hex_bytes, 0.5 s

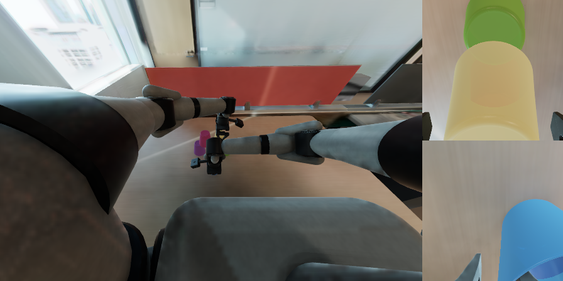R 12 567 314, 0 100 4, 0 -4 100, 19. L 55 471 498, -4 100 2, -1 2 -100, 82. Base. Camera 628, 0 72 69, 100 0 0

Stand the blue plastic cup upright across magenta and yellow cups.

80381A7F67E77FF7FEFFF7F58048067FD7F87EB0FF800800800
